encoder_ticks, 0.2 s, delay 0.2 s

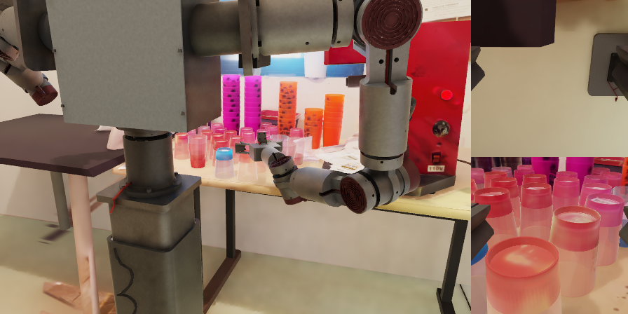R joints 100 -88 -119 -73 78 -16 -66, 455 -78 126, 87 47 -11, 48 -88 1, 81. L joints 36 47 -64 -114 -80 130 -69, 308 471 184, -3 1 -100, 0 -100 -1, 82. Camera -682 -428 456, 89 33 -30, 34 -94 -1
3182,1049,690,1221,2930,1867,1297,81,2458,2586,1315,755,1132,3531,1258,82

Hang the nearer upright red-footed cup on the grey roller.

3206,1085,808,1267,2728,1909,1527,82,2458,2586,1315,755,1132,3531,1258,82
